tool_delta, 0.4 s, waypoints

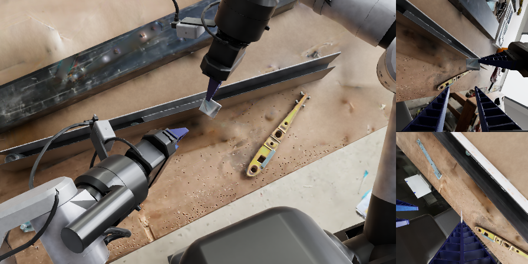R 22 693 205, -37 78 -51, 40 63 67, 1. L -37 656 110, 44 71 56, 44 -71 55, 45. Camera 891, 0 98 18, 100 0 0

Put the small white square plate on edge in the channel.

R510522534459478450499 L500500500500500500499
